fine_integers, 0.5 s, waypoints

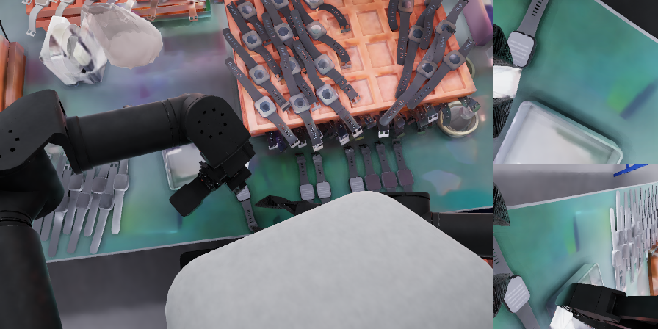R 226 -4 54, 27 81 -52, 95 -32 0, 48. L 324 52 76, 6 5 -100, 83 55 8, 30. Camera 150 30 886, 25 -3 -97, -14 -99 0
22642,-393,5371,-18997,-13576,-10577,4823,32375,5163,7554,14667,27430,1178,3010

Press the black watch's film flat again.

22638,-405,5360,-19010,-13581,-10590,4864,36997,13653,7004,7880,29746,405,1541
